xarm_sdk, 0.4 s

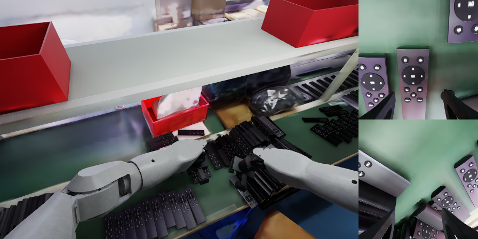R 560 -212 106, 18 20 -96, 32 91 25, 55. L 588 -21 64, 1 1 -100, -32 95 1, 55. Base. Camera 159 62 906, 69 0 -73, 0 -100 0
right.set_servo_cartesian([559.8, -212.1, 105.8, 165.4, 5.5, 159.1])
right.set_gripper_position(517)
left.set_servo_cartesian([587.6, -21.0, 63.6, 179.4, 0.7, -161.4])
left.set_gripper_position(516)
base.move(0.0, 0.0, 0.0)

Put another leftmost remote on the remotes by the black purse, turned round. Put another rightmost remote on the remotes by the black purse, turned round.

right.set_servo_cartesian([558.9, -208.4, 108.3, 164.4, 3.9, 158.3])
right.set_gripper_position(528)
left.set_servo_cartesian([588.1, -22.4, 72.9, 181.6, 0.4, -159.9])
left.set_gripper_position(529)
